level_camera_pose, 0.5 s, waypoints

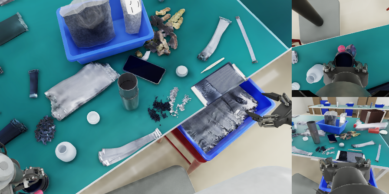R 362 872 340, -56 59 59, 71 -2 70, 89. L -390 999 102, 0 100 0, -93 0 -37, 79. Camera 1064, 0 92 38, 100 0 0
R591718335444559559571498570089 L403750275500600500407500463079

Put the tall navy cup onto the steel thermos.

L403750275500600500407500463032
